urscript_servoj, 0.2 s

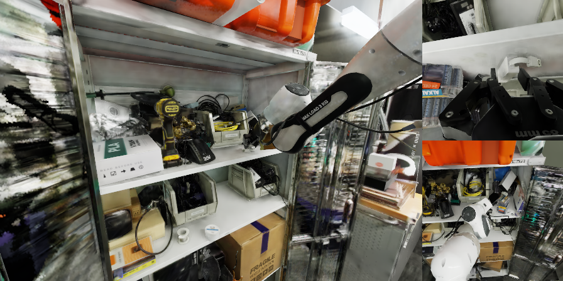R joints 11 11 -18 -119 -21 176 26, 738 -62 341, 71 -14 -68, 19 98 -1, 42. Camera 166 448 529, 86 -46 -22, -47 -88 1
servoj([0.1898, 0.1893, -0.3122, -2.0735, -0.3658, 3.0771, 0.4523])
rq_move(133)

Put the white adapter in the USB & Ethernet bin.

servoj([0.2057, 0.1980, -0.3322, -2.0680, -0.3814, 3.0775, 0.4851])
rq_move(134)
